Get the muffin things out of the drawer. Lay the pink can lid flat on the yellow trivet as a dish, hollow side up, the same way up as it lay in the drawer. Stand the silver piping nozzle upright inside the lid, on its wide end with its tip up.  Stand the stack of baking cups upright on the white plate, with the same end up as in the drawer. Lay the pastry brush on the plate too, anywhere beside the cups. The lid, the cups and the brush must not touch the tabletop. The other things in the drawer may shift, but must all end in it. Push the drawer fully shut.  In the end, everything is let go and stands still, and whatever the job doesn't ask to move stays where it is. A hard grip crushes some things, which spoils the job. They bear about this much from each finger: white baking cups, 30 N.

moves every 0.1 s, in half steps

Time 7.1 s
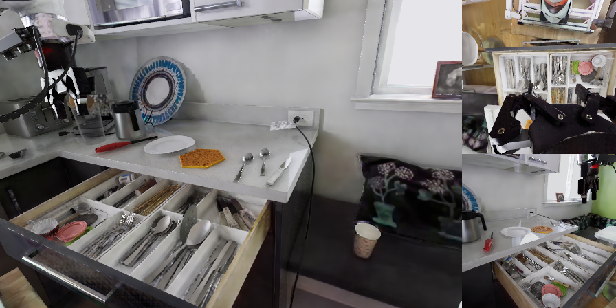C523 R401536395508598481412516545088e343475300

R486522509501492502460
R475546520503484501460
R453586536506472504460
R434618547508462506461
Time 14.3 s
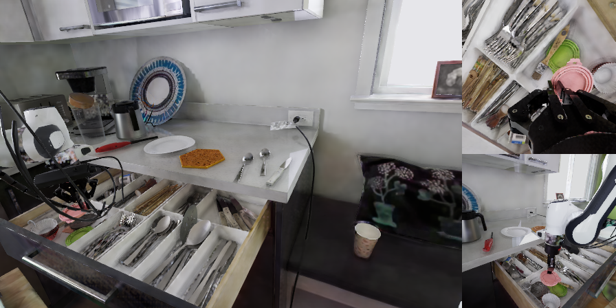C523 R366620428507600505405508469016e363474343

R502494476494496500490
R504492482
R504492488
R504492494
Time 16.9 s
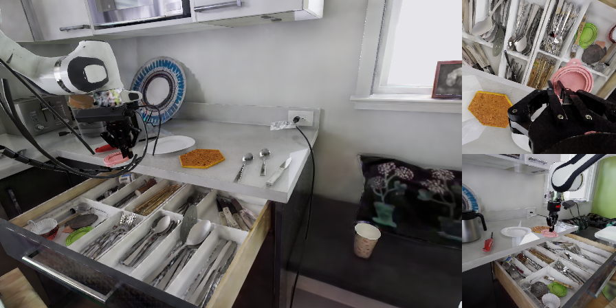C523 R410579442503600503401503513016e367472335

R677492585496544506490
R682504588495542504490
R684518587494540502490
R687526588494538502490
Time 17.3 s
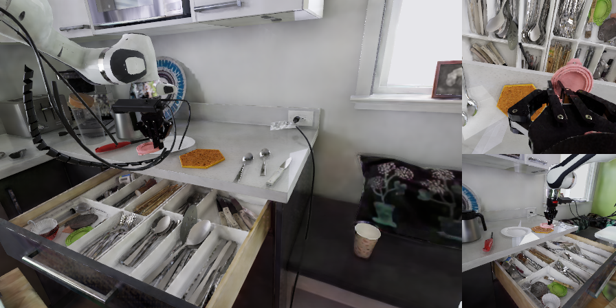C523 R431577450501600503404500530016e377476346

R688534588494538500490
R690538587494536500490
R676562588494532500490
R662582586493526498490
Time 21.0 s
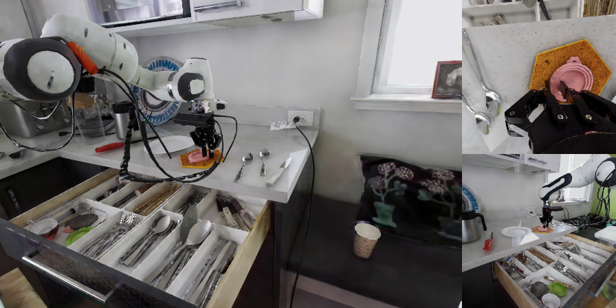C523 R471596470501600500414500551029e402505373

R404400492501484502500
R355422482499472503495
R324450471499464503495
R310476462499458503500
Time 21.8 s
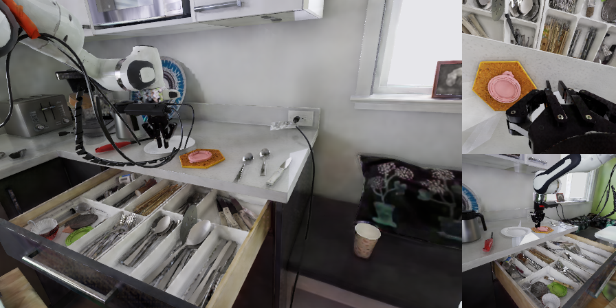C523 R425584472500600504403499522023e383485361

R325492456505454496500
R329496461508454497500
R330502465508454497500
R334516468510456499500
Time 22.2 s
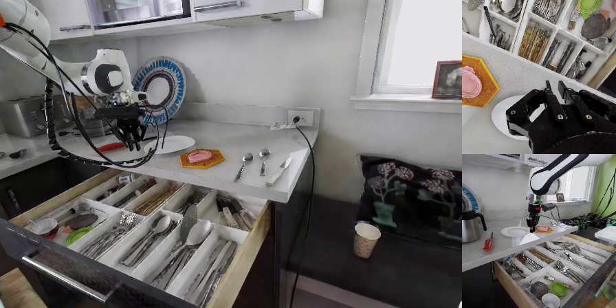C523 R399585469500600507400500501023e375479355

R336528474511456500500
R344548479514456504500
R350564485517456505500
R366588493520458508500
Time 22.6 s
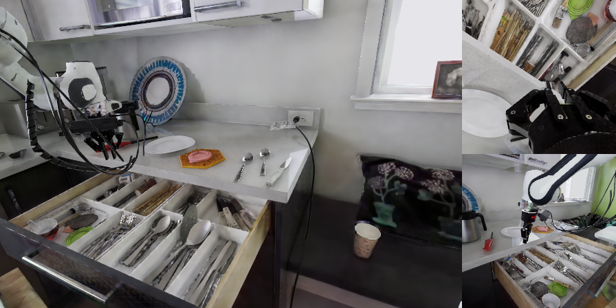C523 R374593469498599513402501480023e370478353

R381606500522460509500
R408628510520466510500
R430644519519472510500
R462638524513482508500
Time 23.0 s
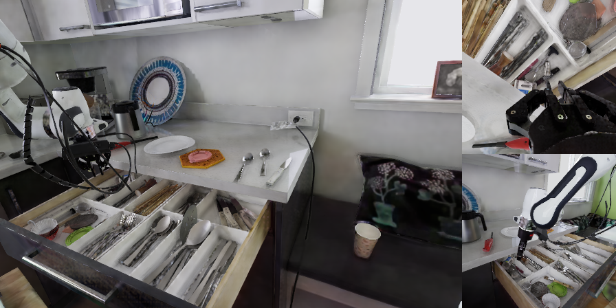C523 R359611469492597523406501465023e370481359

R485626529508488506500
R501582527505492502500
R507542525503494501500
R509510524
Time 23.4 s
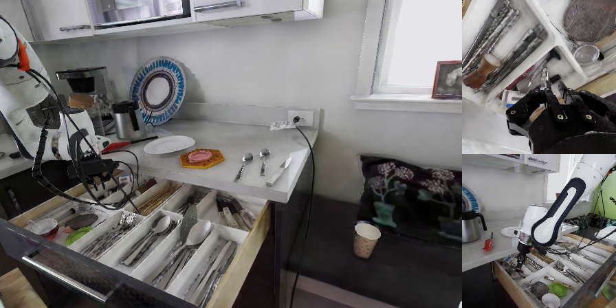C523 R357625470489596524407499463023e373488369

R508494523
R509490518
R507494514
R507496508
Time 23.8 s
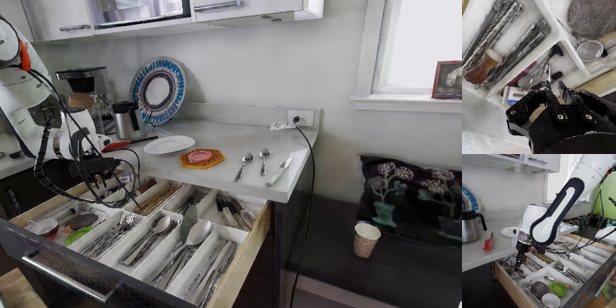C523 R358624472489596526408500461023e374488369

R506500504
hold
hold
R497504497
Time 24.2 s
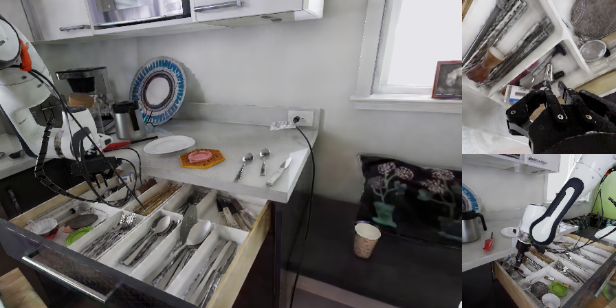C523 R359624473489596526408500461023e374488369

R497502497
hold
hold
hold
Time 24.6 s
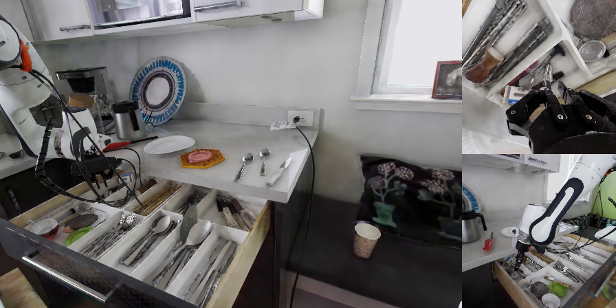C523 R358624473489596525408500460023e374488370

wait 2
R503522501
R505546502497498499500
R506562504
R503568509
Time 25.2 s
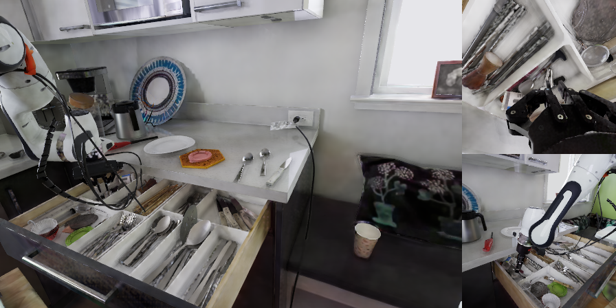C523 R359629471489597522408499461023e374490372

R502560512
R501548515504496499500
R501536515506496498500
R501528515508496497500
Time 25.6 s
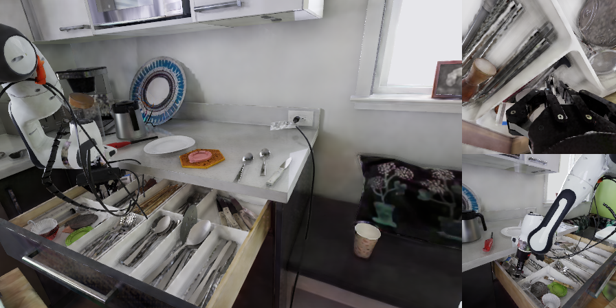C523 R359636472489597521408498460023e375495377

R501526515508496497500
R500526513508498497500
R500520511506498500500
R501512510506498500500
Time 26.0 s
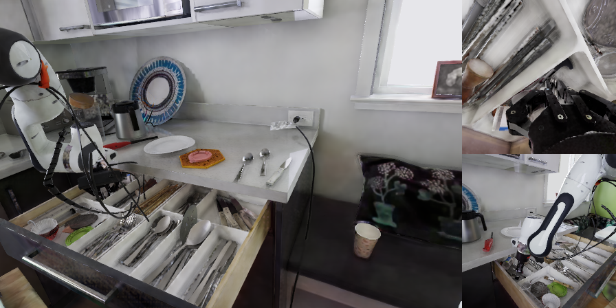C523 R359639472489597521408498460023e374497379

R503506508506498500500
R503504508506498498500
R502504506506498498500
R502504506506498498500
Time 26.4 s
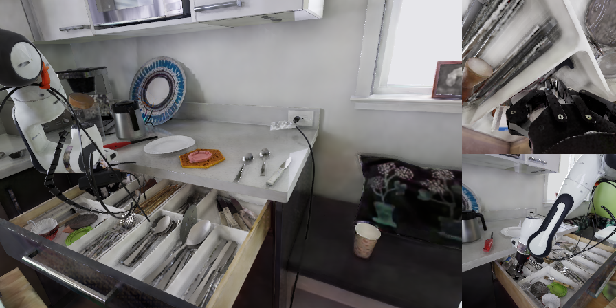C523 R359640473489597522409499459023e375497379

R502504506
hold
hold
hold
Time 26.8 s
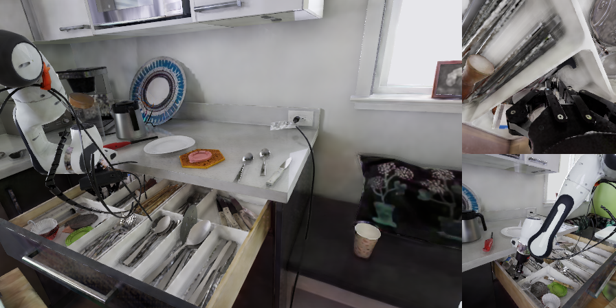C523 R359640474490597523409500458023e375497379

hold
R501502496
R501502496
R501502496
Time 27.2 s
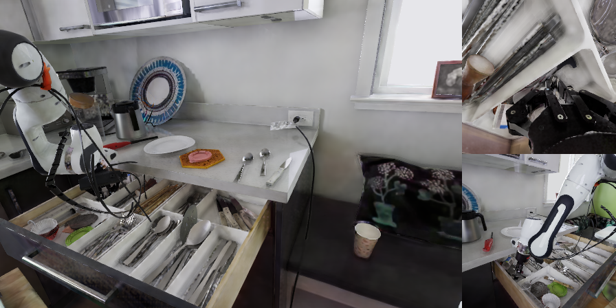C523 R359640474490597524409500459023e375497379

R501502496
R501502496
R501502496500500500477
R501502496500500500477
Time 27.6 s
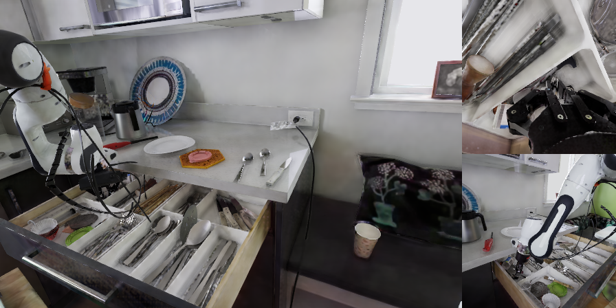C523 R359640474490597524409500459021e375497379

R501504496500500500480
R501504496498500501481
R501502496498500501481
R501504496
R501504496
R501502496
R501502496
R500484494
R500466494
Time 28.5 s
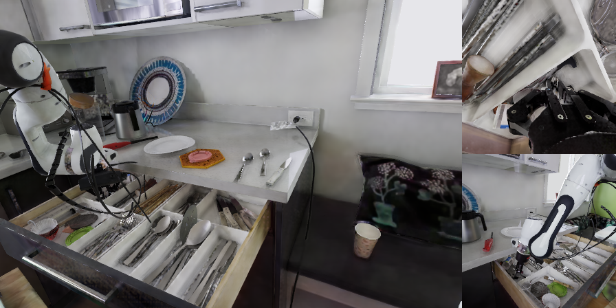C523 R360640474490596524409500459020e375497379

R497428491
R493390486
R492366484
R491358480
